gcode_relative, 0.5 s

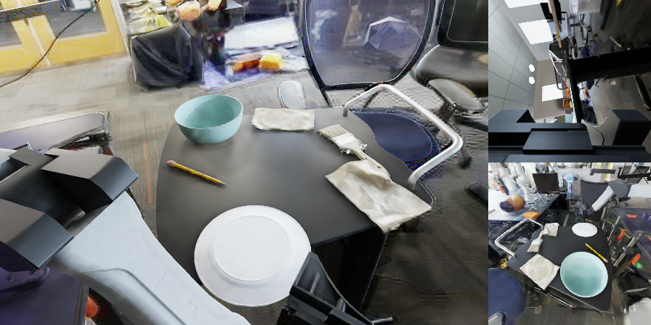R 473 -213 17, 74 67 -8, -16 6 -99, 50. Camera 338 -426 422, 20 76 -62, 95 -31 -7

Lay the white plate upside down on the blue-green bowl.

G91 G1 X-0.1 Y-0.4 Z0.1 A0.0 B0.0 C0.0 S50.0
